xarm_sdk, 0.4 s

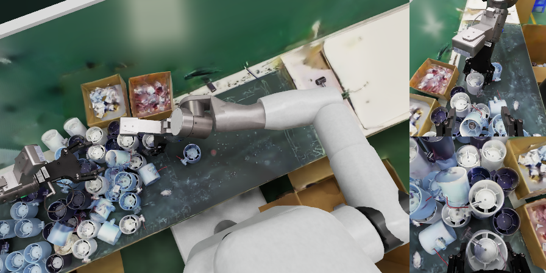R 398 116 104, 22 46 -86, 90 -43 0, 56. L 379 260 246, 9 -86 -50, -99 -11 0, 70. Camera 152 48 983, 21 -9 -97, -40 -91 0
right.set_servo_cartesian([397.6, 115.5, 104.1, 180.0, -30.3, 64.7])
right.set_gripper_position(680)
left.set_servo_cartesian([379.4, 259.8, 245.5, 179.9, -59.7, -83.6])
left.set_gripper_position(844)

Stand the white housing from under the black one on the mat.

right.set_servo_cartesian([392.4, 105.0, 105.7, 179.8, -30.1, 65.7])
right.set_gripper_position(479)
left.set_servo_cartesian([379.4, 259.5, 245.5, 180.0, -59.7, -83.7])
left.set_gripper_position(850)
